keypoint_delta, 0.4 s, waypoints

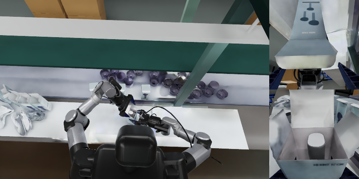R -11 1177 388, -90 25 37, 38 0 93, 68. L -9 1079 394, 49 85 -19, 37 -1 93, 103. Camera 1304, 1 89 47, 100 -1 0

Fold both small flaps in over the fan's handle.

R500499499502501505499500497 L499520496491501481509499521
